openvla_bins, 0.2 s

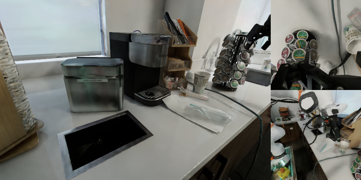R 547 -189 600, -6 68 73, -100 1 -10, 83. Camera 351, 4 -90 -43

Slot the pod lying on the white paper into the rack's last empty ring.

125 128 124 126 127 127 255
